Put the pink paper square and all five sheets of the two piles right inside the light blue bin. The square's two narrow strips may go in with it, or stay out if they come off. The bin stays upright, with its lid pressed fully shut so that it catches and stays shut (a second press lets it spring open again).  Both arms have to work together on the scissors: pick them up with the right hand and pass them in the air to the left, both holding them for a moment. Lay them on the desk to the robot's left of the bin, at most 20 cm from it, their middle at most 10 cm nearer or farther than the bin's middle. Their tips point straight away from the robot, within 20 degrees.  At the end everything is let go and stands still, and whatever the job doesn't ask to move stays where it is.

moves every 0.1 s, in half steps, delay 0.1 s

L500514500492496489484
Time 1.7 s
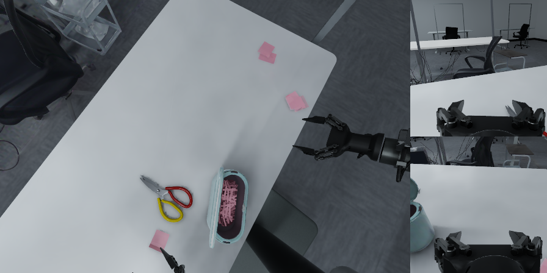C578 R571650284426559533540500592090e696581203 L464648201438528573577502564089e569627080

L500528497483490475484
L500524503481488472488
L499520506482488474500e399518488
L499520506483488473500e295478426
L502528503477494474500
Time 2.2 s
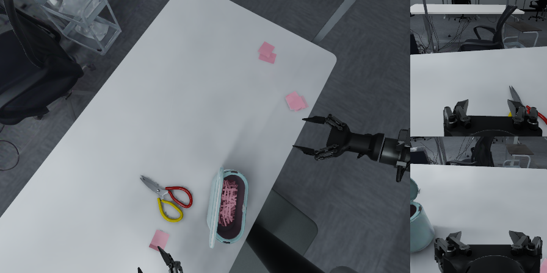C578 R571650284426559533540500592090e696581203 L464656200440552561569494572074e557630083

L506534501476492473500e275452472
L502536499473490472500e314462510
L499534498475490471500e360478537
L494528502479490473500
L493530500480490475500
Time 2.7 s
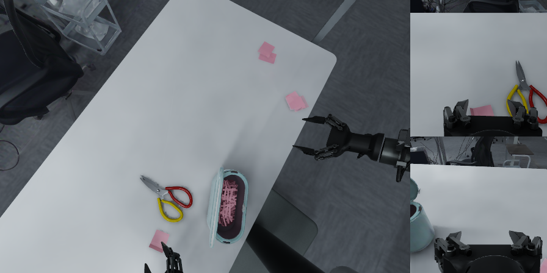C578 R571650284426559533540500592090e696581203 L466665199453577543560492579074e512623080

L494532502480490475500e428498558
L493530500479490473500e431496558
L492530499479488473500
L493530500479488473500
L496534501479488473500e384418540
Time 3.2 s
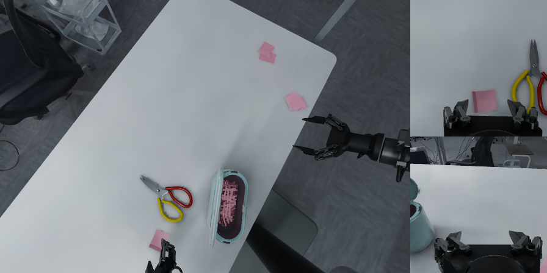C578 R571650284426559533540500592090e696581203 L467673199473593525550492586074e496622094

L483518493485492489500e411424519
L485518493488494489500
L500522497486494483500
L494522499486492483500e452458533
L490512497491494491500
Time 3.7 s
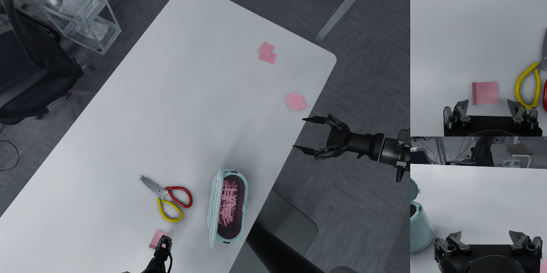C578 R571650284426559533540500592090e696581203 L468678199488599511543495590074e480610101

L491510494493496493500
L499514496490496490500e478478520
L496516498489494488500e472472527
L493516497489494488500
L493512497491496491500
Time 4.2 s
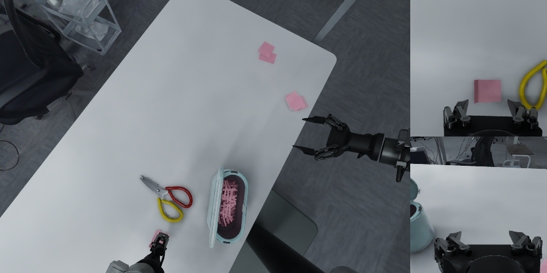C578 R571650284426559533540500592090e696581203 L467682198497600503539499592074e473604106

L494506499e487482509
L496502498e491484501
hold
hold
hold
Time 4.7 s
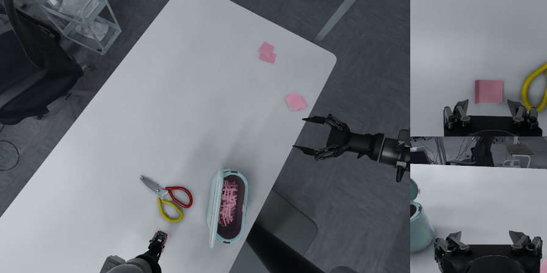C578 R571650284426559533540500592090e696581203 L467683198500600500538500593074e471602109

hold
L497504502
L495510503
L497512502e486476505
L497514502e482468505
L493512500
L496512501
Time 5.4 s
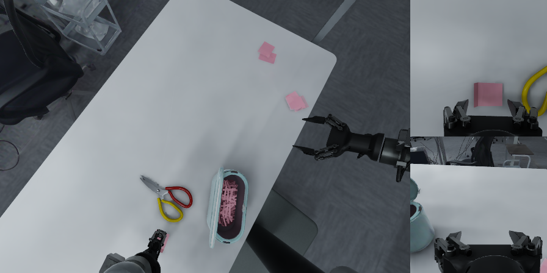C578 R571650284426559533540500592090e696581203 L466685199500600500538500593074e469598110

L498512504
L498514504e484472509
L500514503e481464508
L493512497
L494512499
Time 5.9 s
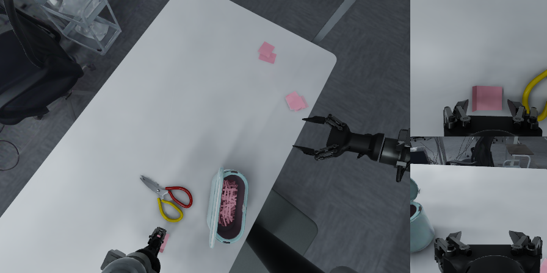C578 R571650284426559533540500592090e696581203 L465688200500600500538500593074e466595112

L498510501
L503508500e491482504
L503508498e489476505
L498506497
L499506498
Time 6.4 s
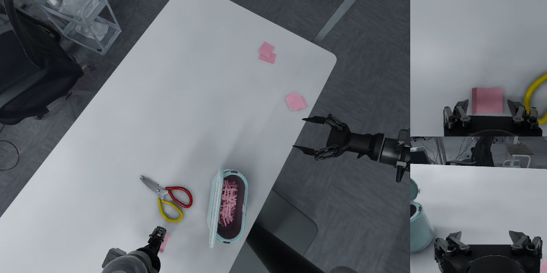C578 R571650284426559533540500592090e696581203 L465690200500600500538500593074e465592113

L500506500
L501506502
L502508499e493484505
L503508498e492482503
L499504498
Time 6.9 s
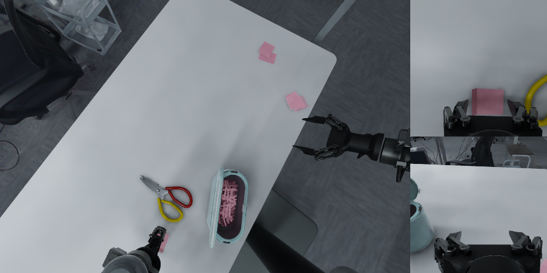C578 R571650284426559533540500592090e696581203 L465691200500600500538500593074e464591114

L500504500
L501506502
L501506502
L502508499
L503508498
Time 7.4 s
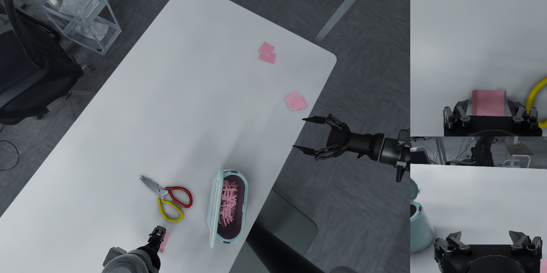C578 R571650284426559533540500592090e696581203 L464692200500600500538500593074e464590114

L504508499e495490503
L500500500
hold
hold
hold
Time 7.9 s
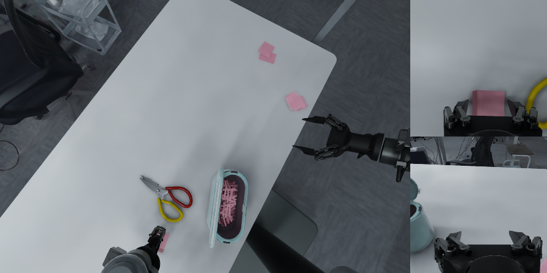C578 R571650284426559533540500592090e696581203 L464692200500600500538500593073e463589115

hold
L501498502
L501498502500500500476
L500498500500500500476
L500500497500500500483
L500502497500500500495
hold
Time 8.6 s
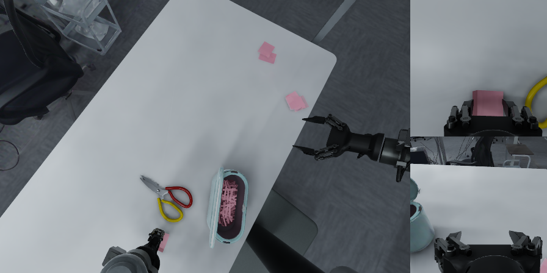C578 R571650284426559533540500592090e696581203 L464692200500600500538500593054e463588115

hold
L500502497500500500506
L500466497
L500432497
L496442508
L498474511
L502496503
hold
